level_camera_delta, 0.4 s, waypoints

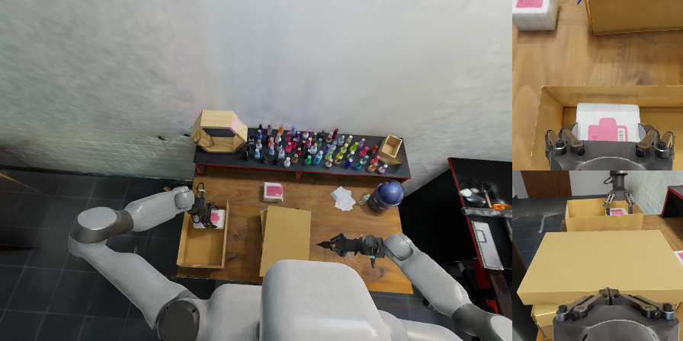R 280 1113 195, -81 57 12, 14 0 99, 0. L -164 1233 338, 43 90 -2, -3 0 -100, 84. Camera 1296, 2 90 44, 100 -2 0

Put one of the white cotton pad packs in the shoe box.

R500500500501500500500 L501535501500500500494
